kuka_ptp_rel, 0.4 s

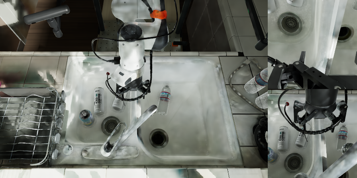R joints 3 -25 -3 -158 0 149 -6, 435 4 72, 27 1 -96, -9 100 -1, 88. Camera 736 23 839, -41 -2 -91, -5 100 0

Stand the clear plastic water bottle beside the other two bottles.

PTP_REL {A1 2.95, A2 -0.61, A3 3.29, A4 -1.87, A5 3.32, A6 0.87, A7 5.56}
